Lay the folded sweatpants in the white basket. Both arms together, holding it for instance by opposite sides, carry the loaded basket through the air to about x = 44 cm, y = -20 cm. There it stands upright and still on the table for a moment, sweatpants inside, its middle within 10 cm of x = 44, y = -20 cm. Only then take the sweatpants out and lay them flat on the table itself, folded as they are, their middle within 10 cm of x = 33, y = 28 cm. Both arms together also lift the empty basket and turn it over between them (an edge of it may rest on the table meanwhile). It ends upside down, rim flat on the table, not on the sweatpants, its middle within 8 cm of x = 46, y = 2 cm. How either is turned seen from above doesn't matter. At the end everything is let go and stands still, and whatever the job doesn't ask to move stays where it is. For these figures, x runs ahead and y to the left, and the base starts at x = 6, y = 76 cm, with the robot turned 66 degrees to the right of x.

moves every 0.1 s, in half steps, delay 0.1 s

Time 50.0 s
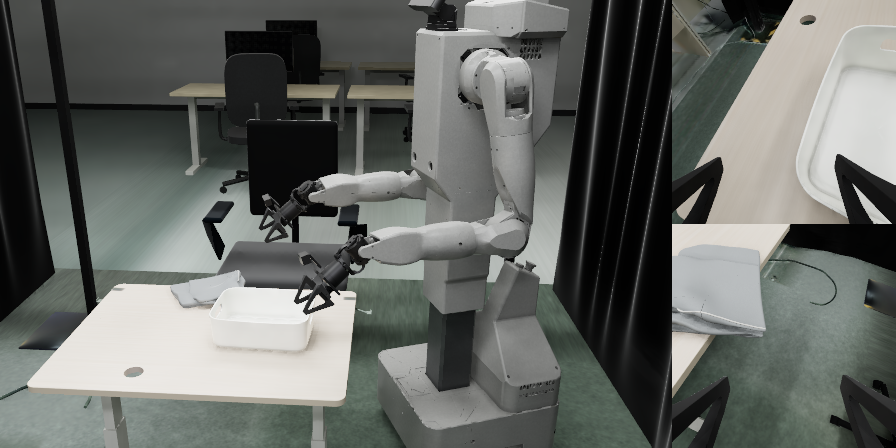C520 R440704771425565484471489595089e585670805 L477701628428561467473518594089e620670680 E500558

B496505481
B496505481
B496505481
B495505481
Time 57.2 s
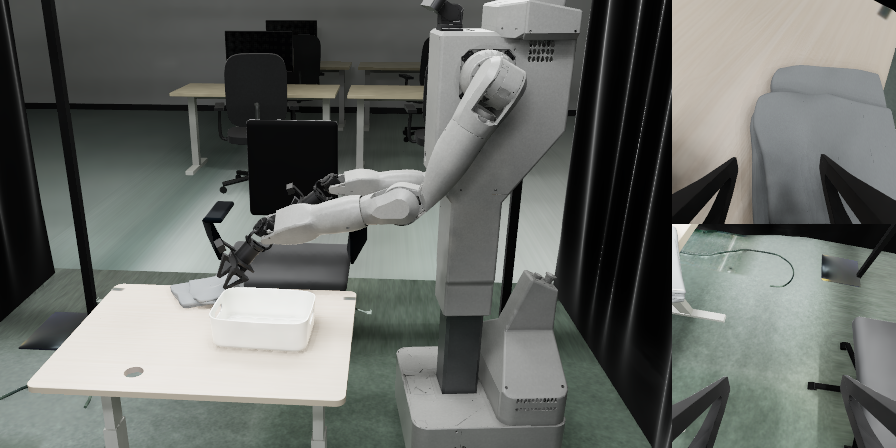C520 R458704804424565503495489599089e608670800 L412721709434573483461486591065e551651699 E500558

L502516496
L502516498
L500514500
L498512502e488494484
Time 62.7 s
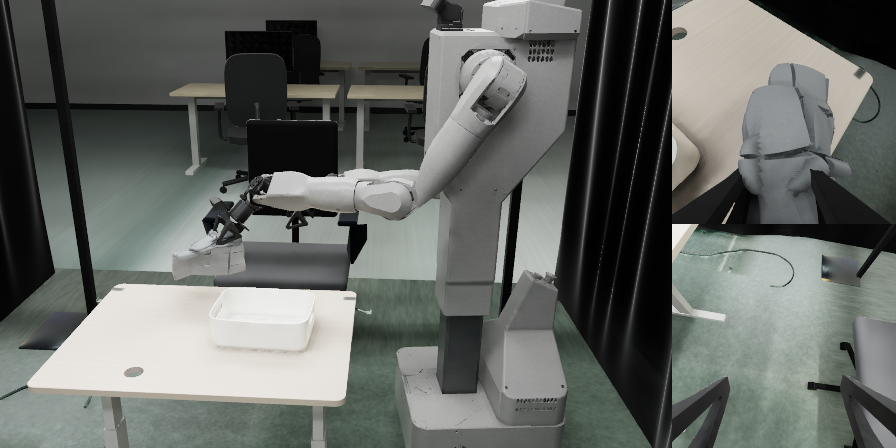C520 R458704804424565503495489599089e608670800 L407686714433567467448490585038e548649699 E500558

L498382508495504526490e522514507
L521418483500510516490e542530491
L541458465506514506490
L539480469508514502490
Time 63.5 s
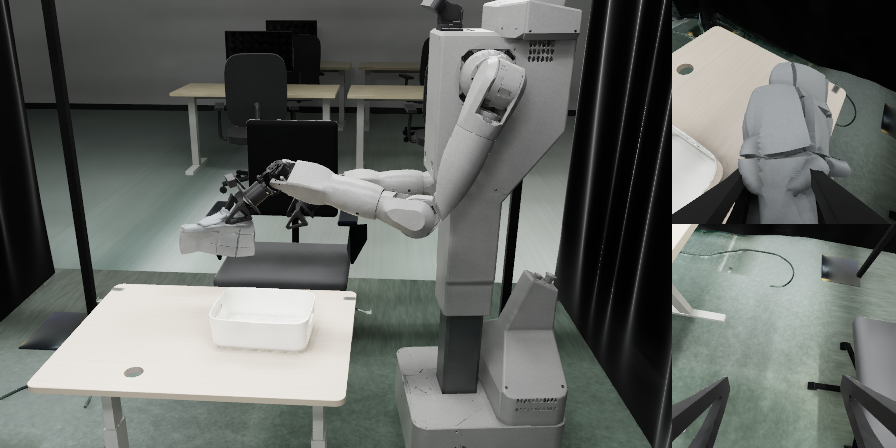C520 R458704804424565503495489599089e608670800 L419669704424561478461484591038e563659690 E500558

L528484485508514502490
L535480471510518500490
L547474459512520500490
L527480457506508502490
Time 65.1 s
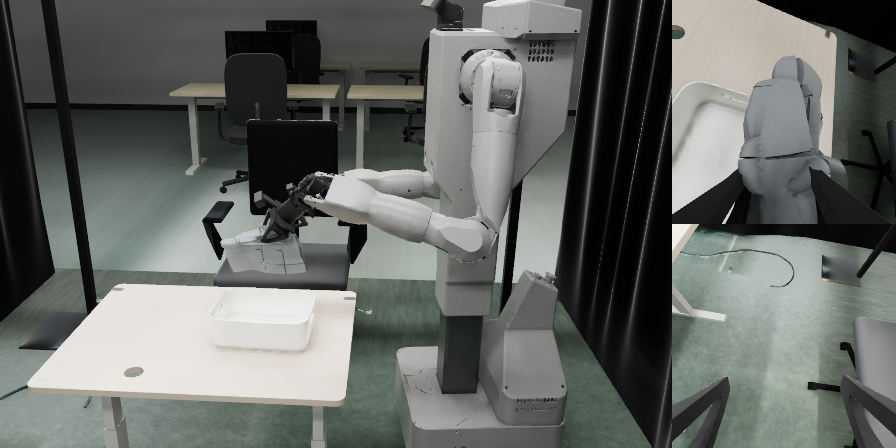C520 R458704804424565503495489599089e608670800 L450671676432571516492471595038e589662647 E500558

L515480480504510504490e511462408
L509476478502506504490
L504476486504504504490
L504478504506504504490e500468446
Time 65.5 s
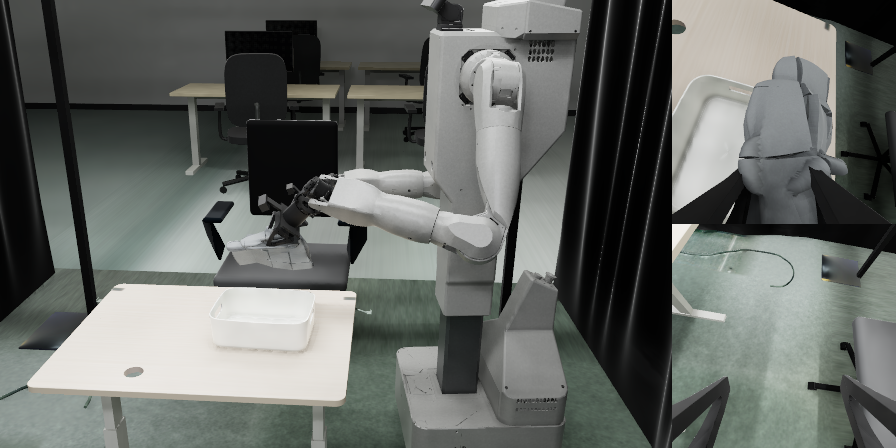C520 R458704804424565503495489599089e608670800 L454672671433572519495470595038e592657634 E500558

L506482508506506504490e498460432
L506482492502506504490e498454426
L499472482502504504490
L492468494504502506490
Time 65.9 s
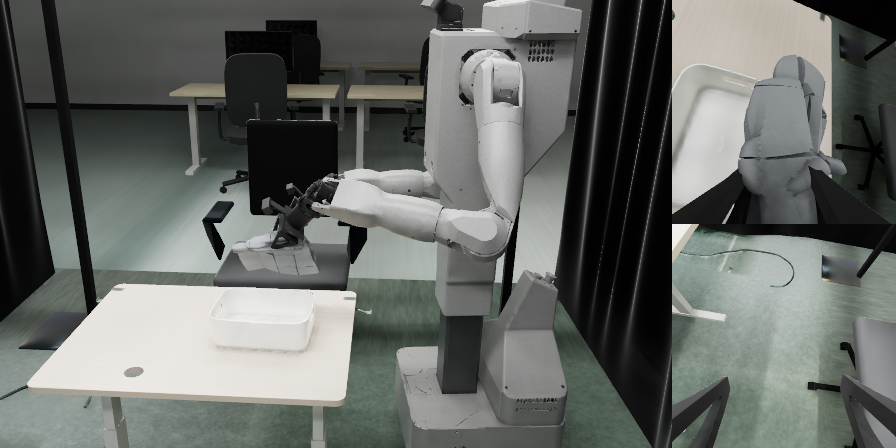C520 R458704804424565503495489599089e608670800 L457673670435573523498468595038e594651624 E500558

L492472512506502506490e491478472
L493478520506504506490e491480476
L494476510502502506490
L486470500502500506490
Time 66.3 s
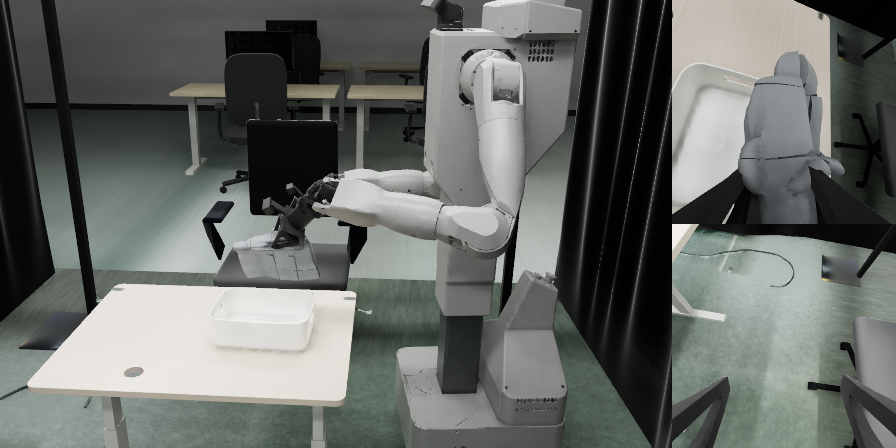C520 R458704804424565503495489599089e608670800 L457673670436572524499467594038e593647619 E500558

L490474510504500506490
L496486514
L498492512
L500498506
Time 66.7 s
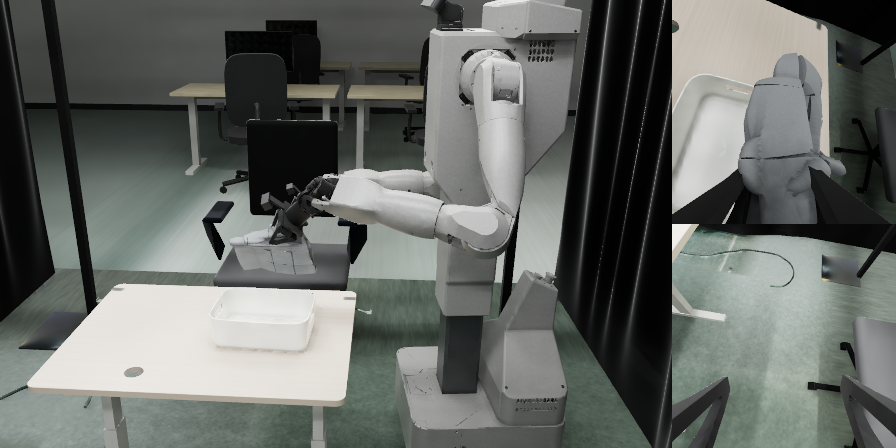C520 R458704804424565503495489599089e608670800 L456669670433571524499467594038e593647619 E500558

hold
hold
hold
hold
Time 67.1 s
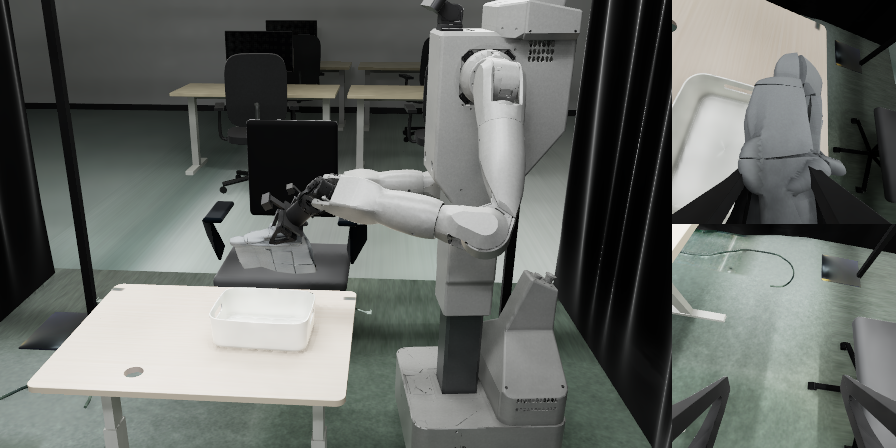C520 R458704804424565503495489599089e608670800 L456669670433570525499466594038e593647619 E500558

L498510500
L496522500500502500490
L494550496e495478474
L494572488498502498490e493476472
L497578470492502498490
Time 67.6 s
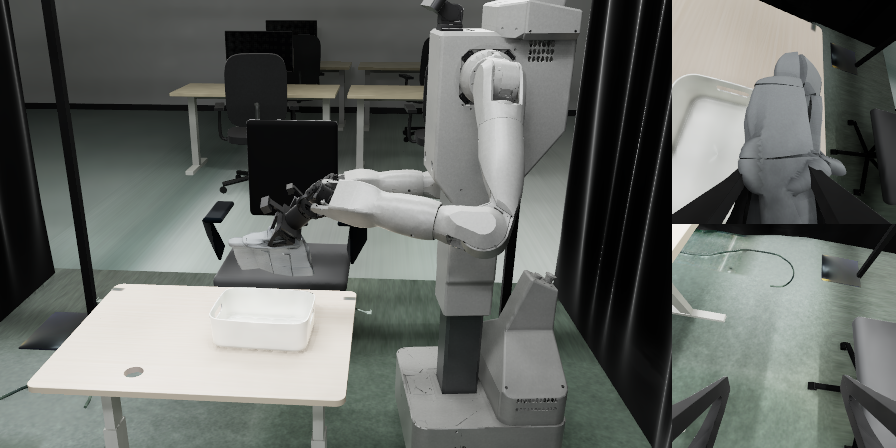C520 R458704804424565503495489599089e608670800 L455672672432569526501464593038e592646618 E500558

L488570450488498500490
L493544470492500500490
L497546472492500498490
L495554466490500500490
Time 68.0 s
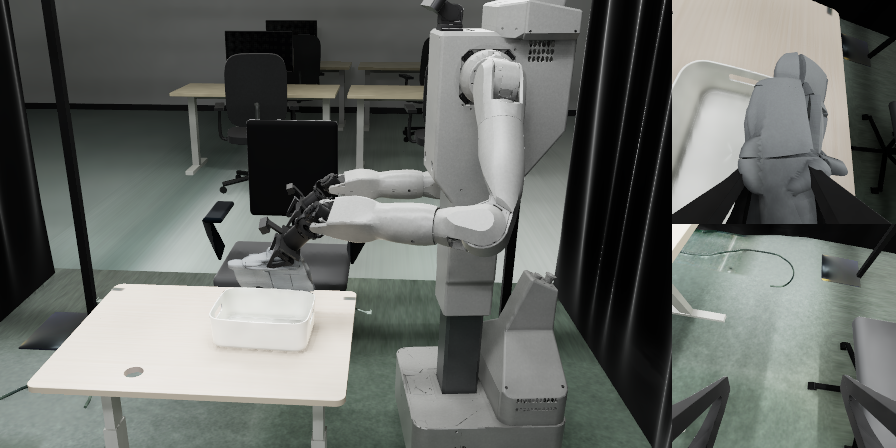C520 R458704804424565503495489599089e608670800 L454687668434571524502469595038e592644616 E500558

L495542464490498500490e494488488
L497544460488498498490e492488488
L493546456484498498490
L490558448480498497490
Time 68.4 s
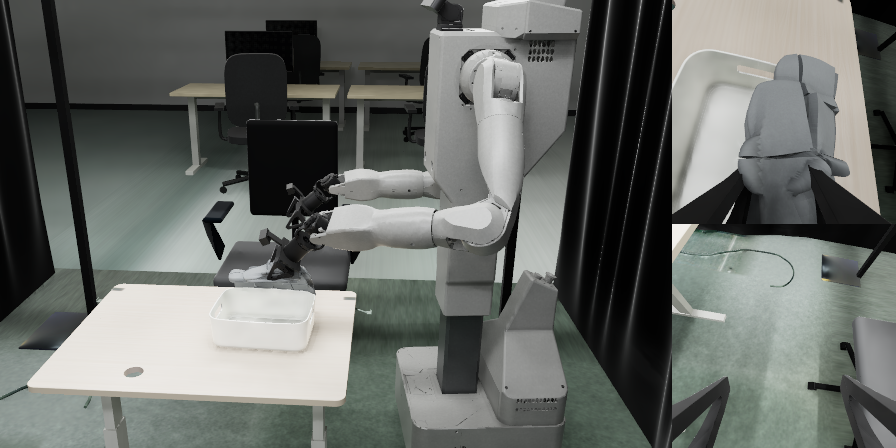C520 R458704804424565503495489599089e608670800 L454695664434572520503475597038e591643614 E500558

L494562448480498495490
L497560458478500495490
L495552462480500497490
L495538468484498498490
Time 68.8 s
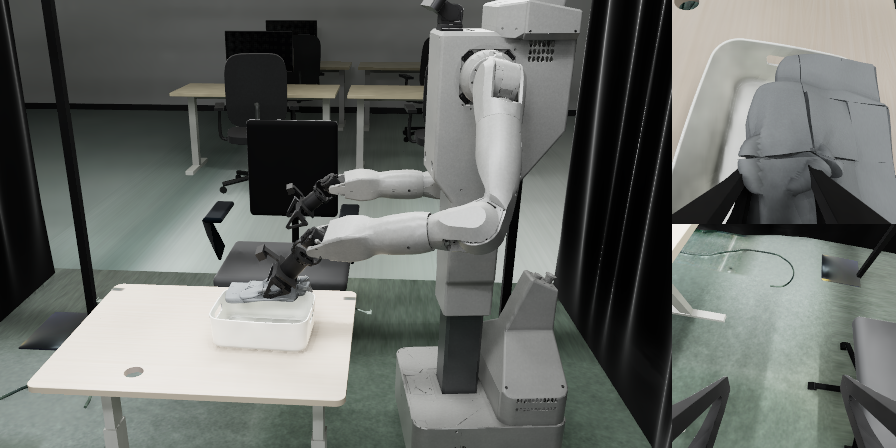C520 R458704804424565503495489599089e608670800 L453705656435575511503487599038e589643615 E500558

L499534472486498498490
L499532476484498500490
L499528476486498500490
L501524480488498498490
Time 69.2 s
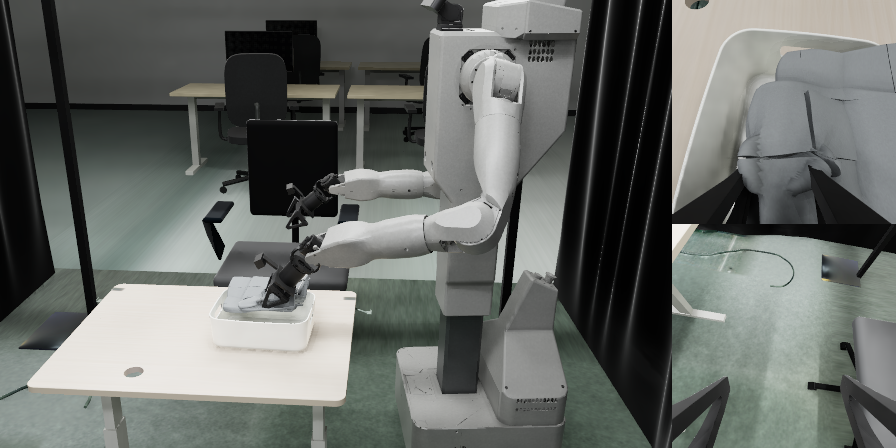C520 R458704804424565503495489599089e608670800 L451711651435576504503498600038e587643616 E500558

L500522486490498498490
L500516488492498500490
L500516490494498500490
L500518488492498500490
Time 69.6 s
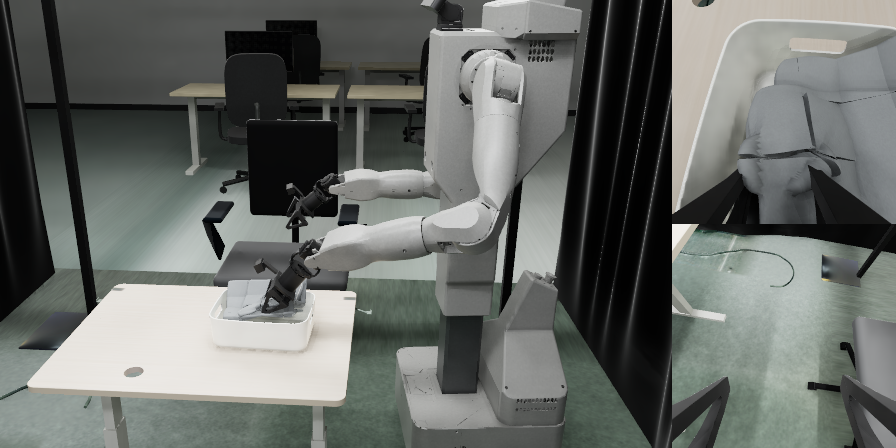C520 R458704804424565503495489599089e608670800 L451714649435576500503503600038e586643616 E500558

L500520486492498500490
L502514490
L502508494
L502506494
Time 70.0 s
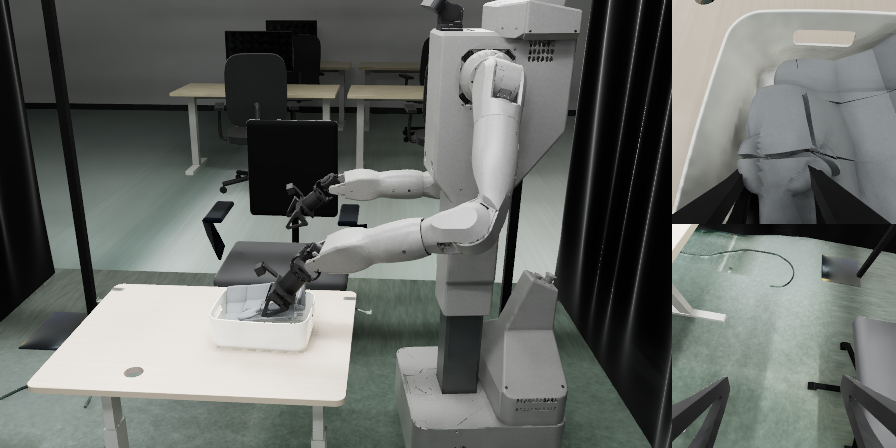C520 R458704804424565503495489599089e608670800 L451717648435576497502506600038e586644617 E500558

L502506494
L502504494
L502504496
hold
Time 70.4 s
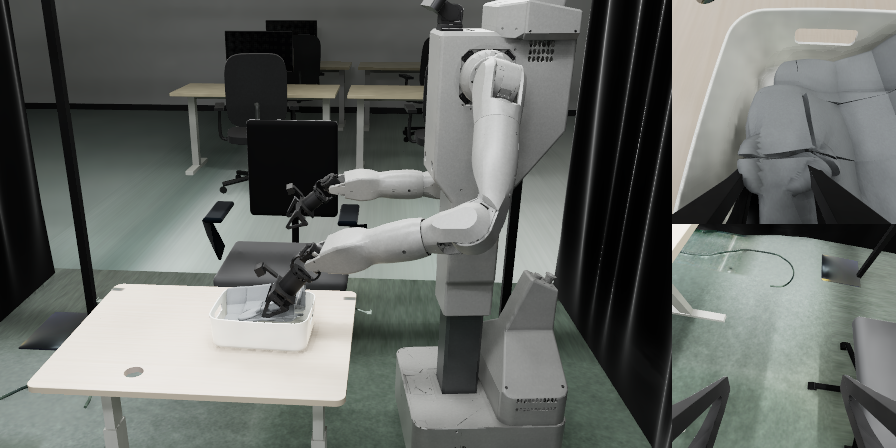C520 R458704804424565503495489599089e608670800 L451717648435576496502507600038e586644617 E500558

hold
hold
hold
hold
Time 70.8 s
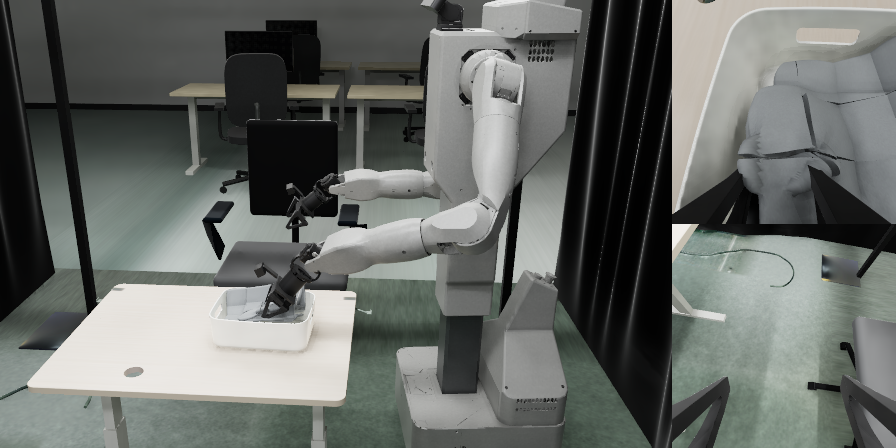C520 R458704804424565503495489599089e608670800 L451717648435576496502507600038e586644617 E500558

hold
L500506498
L500512496
L500516494
L500514498
L498512500
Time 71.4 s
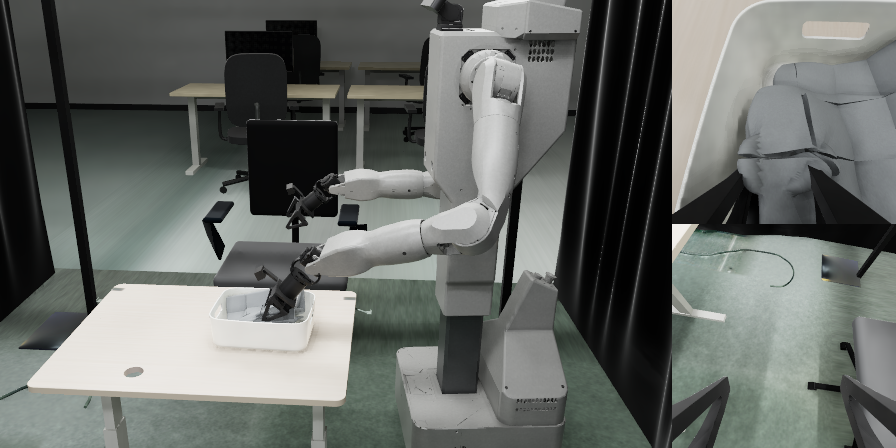C520 R458704804424565503495489599089e608670800 L452719646435576495501507600038e586644618 E500558

L498512500
L498512500
L498512498
L498512500
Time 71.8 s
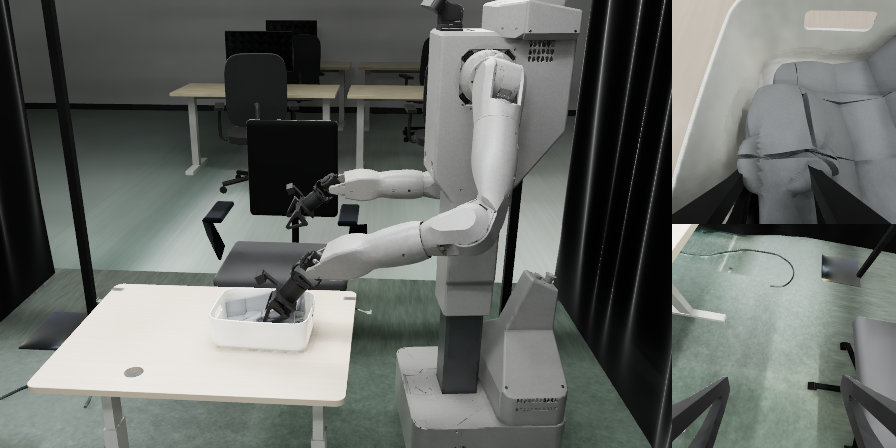C520 R458704804424565503495489599089e608670800 L452722646435576495501507600038e585645618 E500558

L498514500
L498514504
L498514504
L498514506
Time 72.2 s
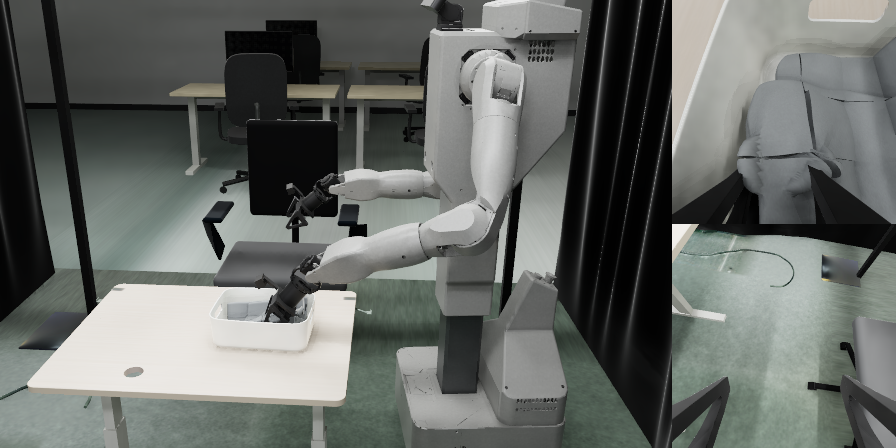C520 R458704804424565503495489599089e608670800 L452725645435576495501508600038e585645619 E500558

L498514506
L500516506
L502518504
L504516502
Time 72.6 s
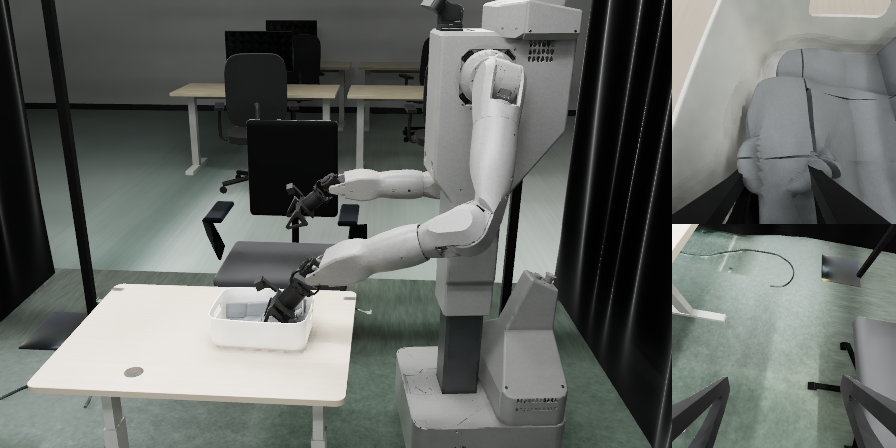C520 R458704804424565503495489599089e608670800 L451726646434575495501507600038e584646620 E500558

L506512502
L506510502
L506510502
L506508502
L506508502
L506508502
L506506502
R500500500500500500461 L504506502500500498514
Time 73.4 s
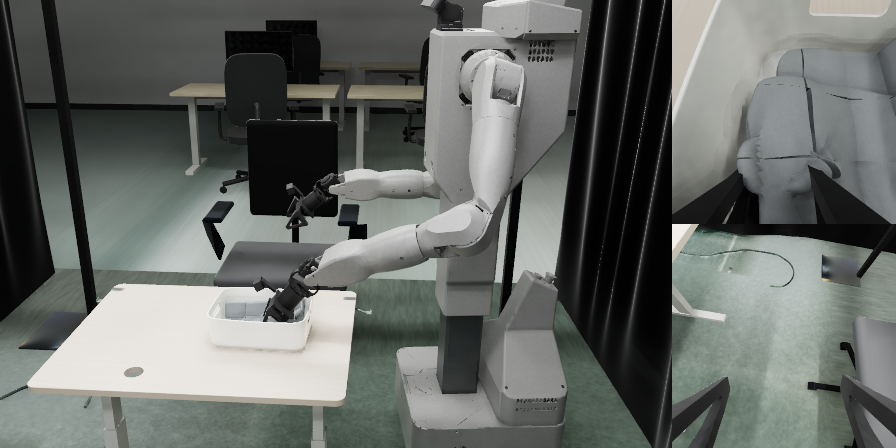C520 R458704804424565503495489599089e608670800 L450727646434575496501507600038e584646621 E500558

R500500500500500500461 L504506502500500498514
R500500500500500500475 L506506502500500498512
L506506506
L506504506
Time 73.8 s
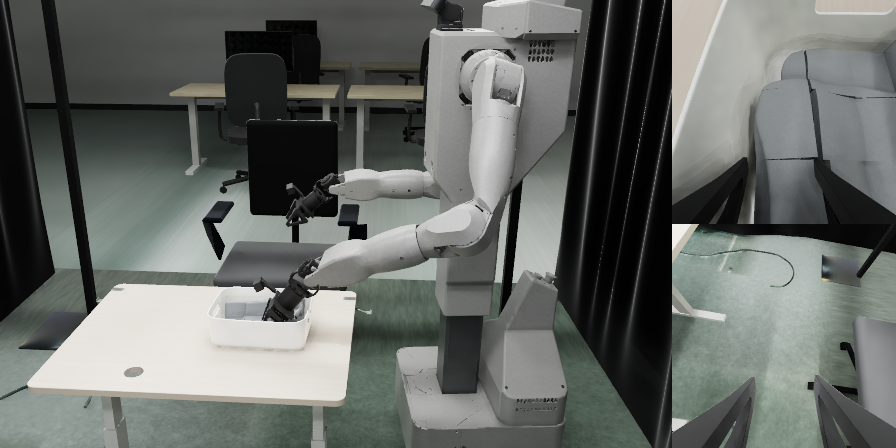C520 R458704804424565503495489599048e608670800 L450727645434575495501508600049e584646621 E500558

L504504506
L504504504
L504502504
L504498502
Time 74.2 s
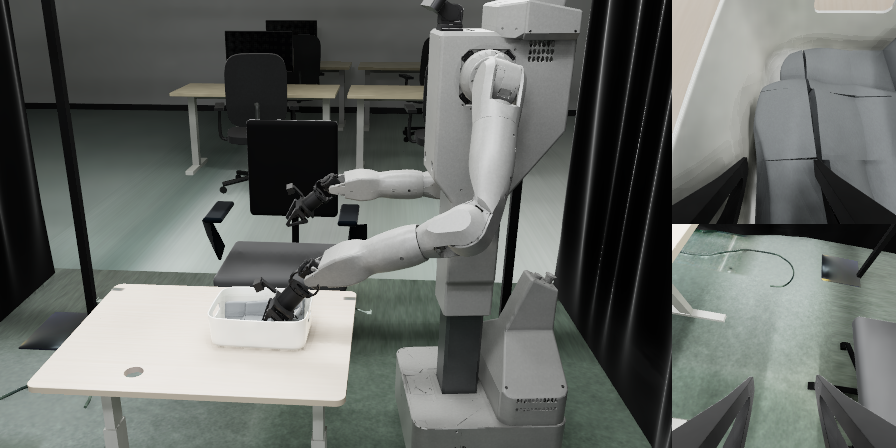C520 R458704804424565503495489599049e608670800 L450727645434575495501508600049e584646621 E500558

L502494500
R500500498 L502476498
R500500496 L498458494
R499500476498502498500 L490432490504502500500
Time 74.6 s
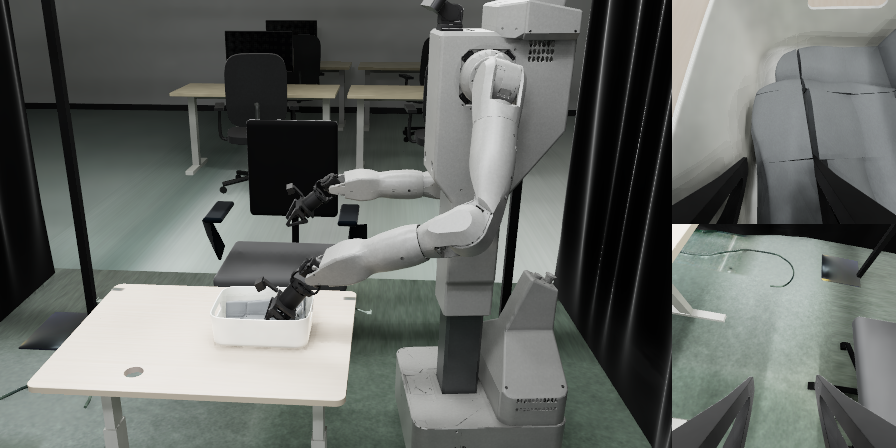C520 R458704804424565503495489599049e608670800 L451727647436577496502507600049e584646621 E500558

R495500454 L483414477508504502500
R495500452 L479424469504502504500
R494498440494500500500 L471434457506502504500
R494500436494504498500 L469444455512506500500
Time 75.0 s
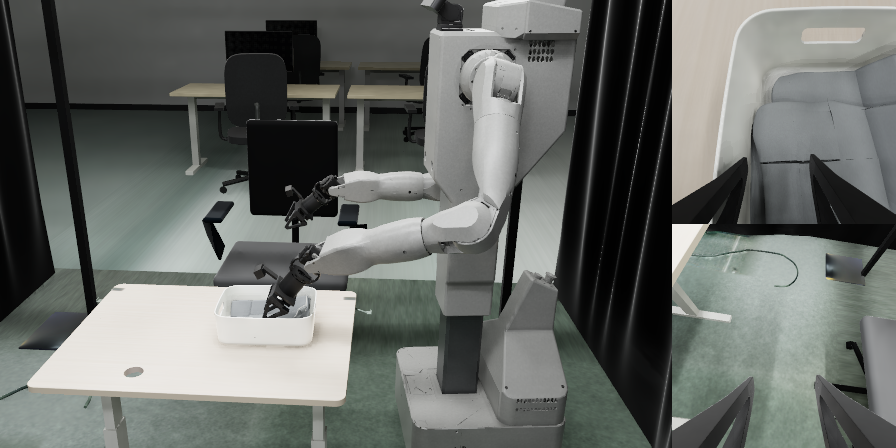C520 R458704796424565502496492600049e607670795 L452716647437578503505500600049e585642615 E500558

R492500428494504496500 L465442451514506500500
R491500414492502496500 L456454433510504500500
R491500414494502498500 L450464424510504500500
R492500422496504498500e485498464 L448472424510502502500
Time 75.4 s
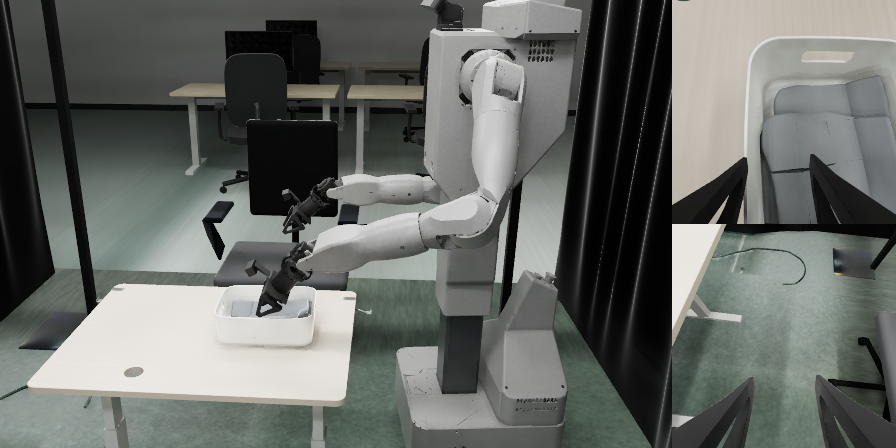C520 R456704783425567502498495600049e605670786 L448711643441579517512488599049e583638611 E500558

R496502448e490500492 L462476447
R496502448494500496500 L473482461500498502500
R493502456 L479484473500500502500
R492502432496504496500 L479486469500502502500
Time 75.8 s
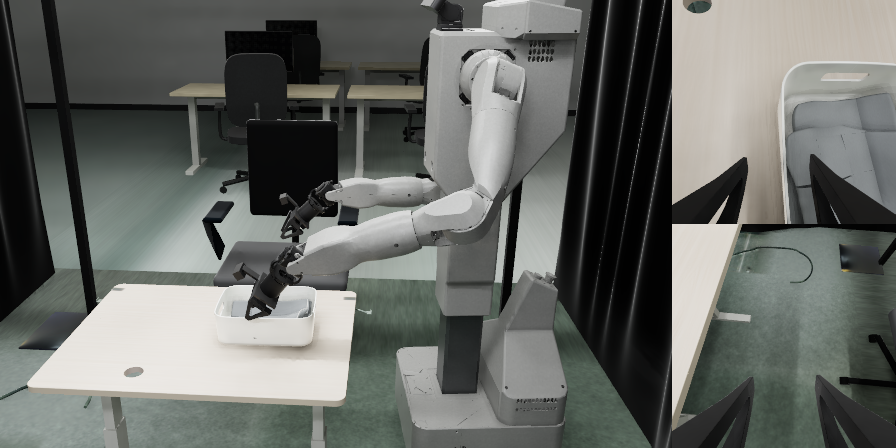C520 R456705772427568502500497600049e603670781 L443709636441578522513483598049e578635610 E500558

R494498436494500498500e486498486 L479482471
R494498436494500498500e484498494 L481478477
R492500448496502498500 L484482484
R490504446498506498500 L488484484
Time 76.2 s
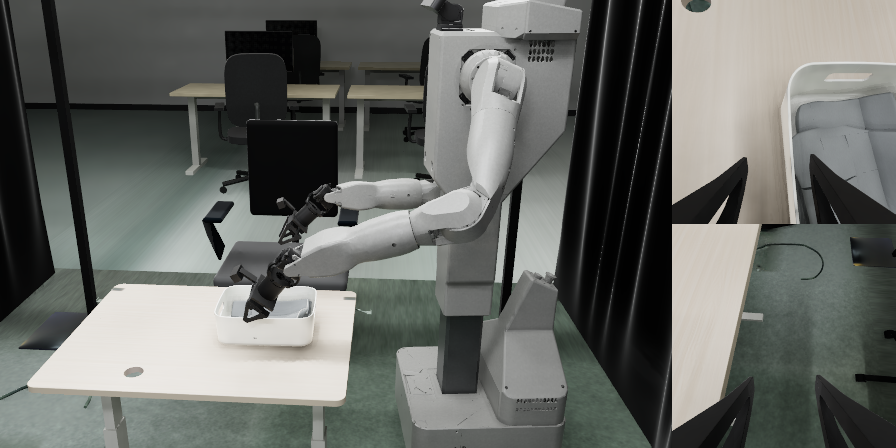C520 R455705759428569500501501600049e601669775 L442709634442578523514482597049e577634610 E500558

R494500446e484498492 L490488488
R494496432494500498500e482498497 L494492490
R493498474e483502518 L496494492e500496496
R491502480500504498500 L498496496
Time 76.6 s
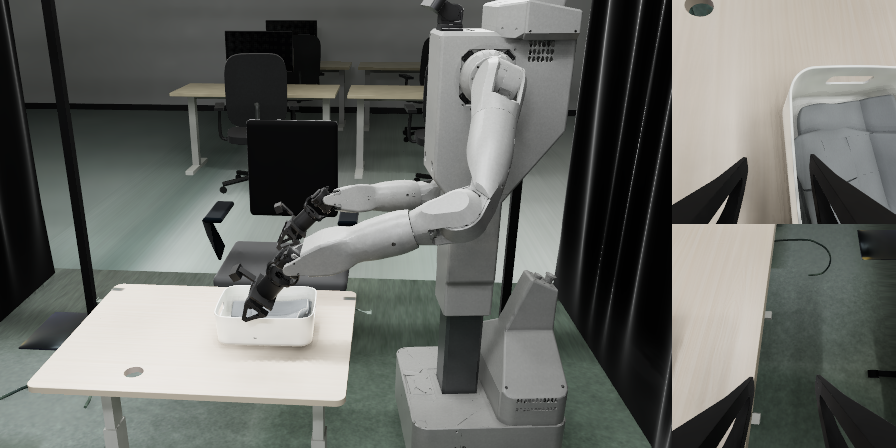C520 R454705747429571499503504600049e598668772 L441708634442578522514483597049e577634610 E500558

R495500474e486500510 Le500498498
R496502448496500498500
R495498460
R491500460498504500500
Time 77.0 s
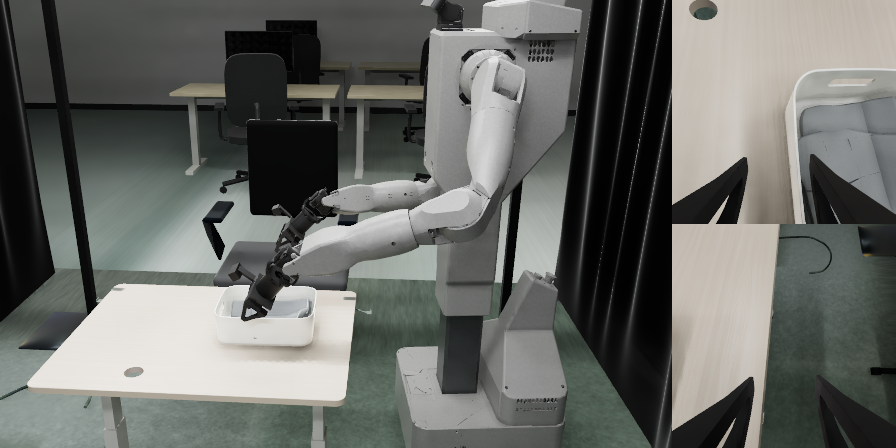C520 R454705741430572499503505600049e595668772 L441708633441578522514483598049e577634610 E500558

R492498440496504498500e472496493
R496500448e472500515 Le500498498
R490492442494498500500
R488498492
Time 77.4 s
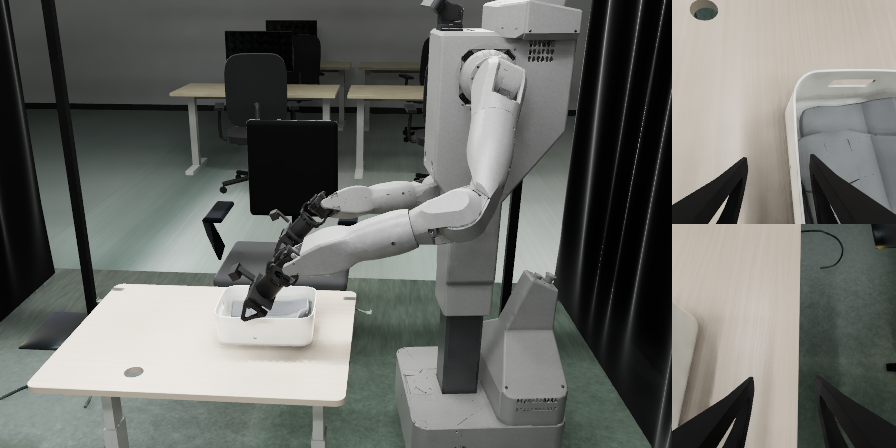C520 R453705729431573497504508600049e591667770 L441708633441578522514483598049e576633610 E500558

R493504464498504498500e476496497
R494500434496502498500e468492489
R492496448e470494499 Le500500500
R489492454496502500500
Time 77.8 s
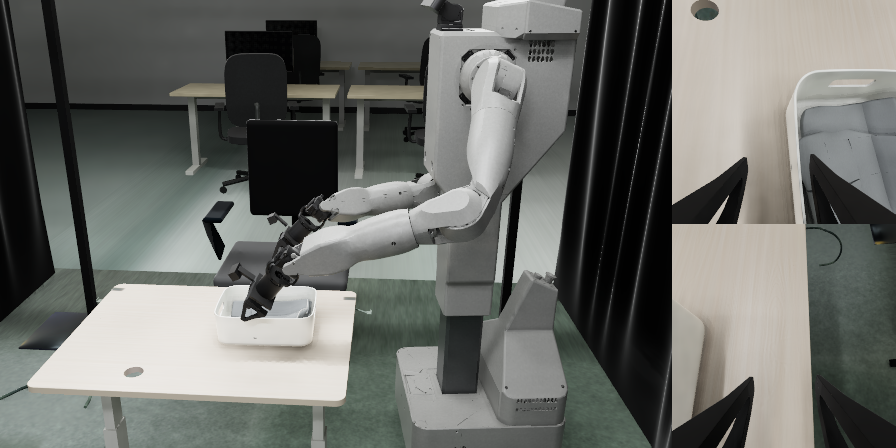C520 R452706722432574498507509599049e587666769 L441708632441578522514483598049e576633610 E500558

R493498474
R493504458498502498500
R497498464e476494501 Le500498498
R499496476e473498521 Le500498498
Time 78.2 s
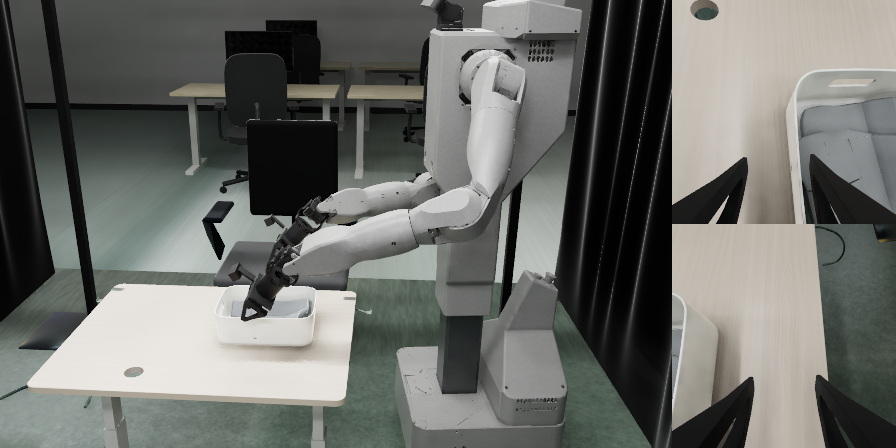C520 R451706716433574498509510599049e584665766 L441708633441578522514483598049e576633610 E500558

R491492470498500500500
R486500496e476494503 Le500500500
R491500460498504498500
R495496460
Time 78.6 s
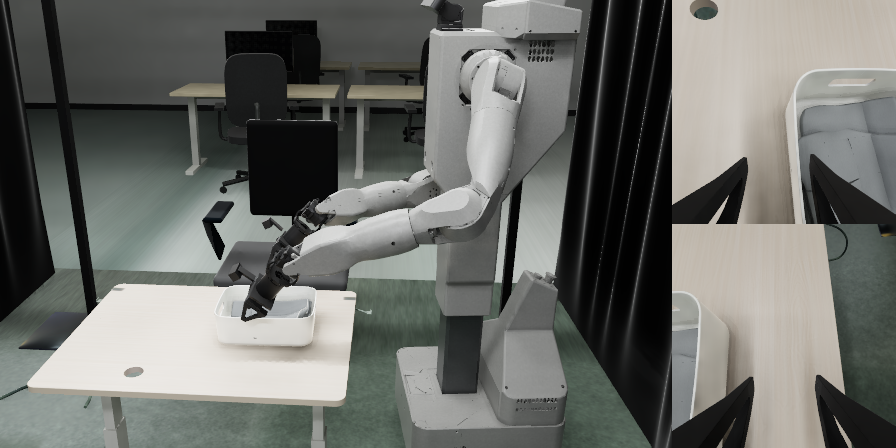C520 R450706712434575498510511599049e580664767 L441708633441578522514483598049e576633609 E500558

R497498476e484496500 Le500498498
R497498462496500500500
R493500480e478494501 Le500498498
R494500494e478496511 Le500500500
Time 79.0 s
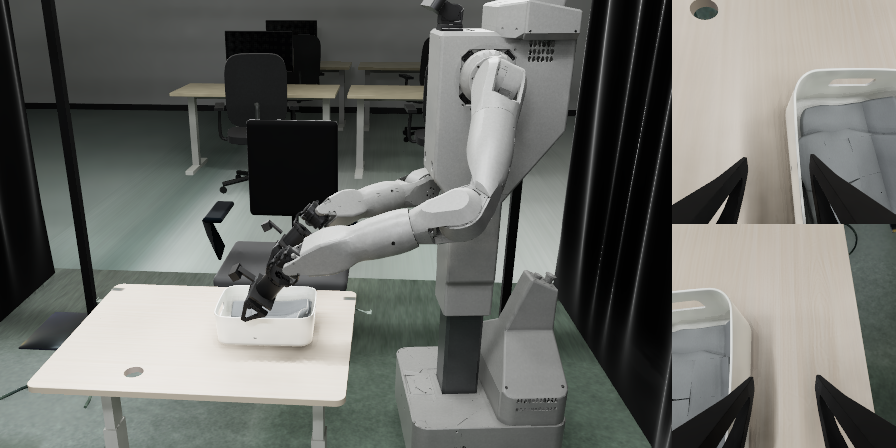C520 R450706704434575496510514599049e576662765 L441708632441578522514483598049e576633609 E500558

R495494466498502500500
R493498476e476490495 Le500500500
R491498456498502498500
R493494462
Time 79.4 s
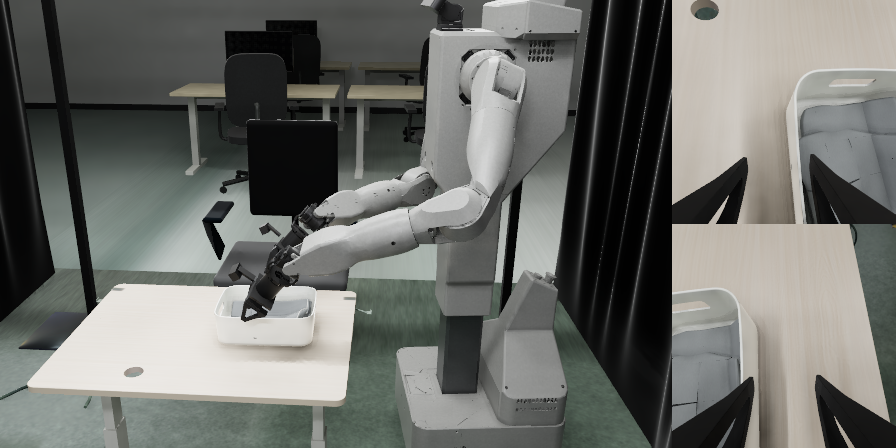C520 R450706699435576496511514598049e573661764 L441708632441578522514483598049e576633609 E500558

R495498482e484492496 Le498498498
R497496474496502498500
R495500484e480492501 Le500498498
R493500478
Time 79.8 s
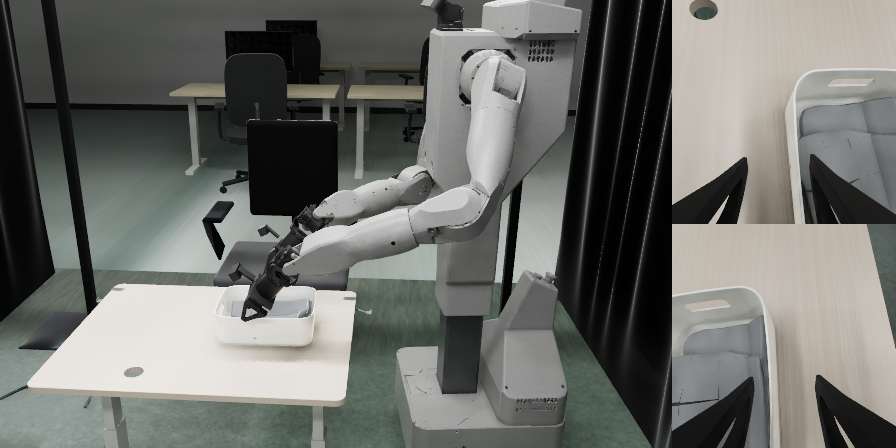C520 R449706693435576495512516598049e570659762 L441708633441578522514483598049e576633609 E500558

R495496480e480492501 Le500500500
R497498476
R497498482e482494501 Le500500500
R496502484498502500500
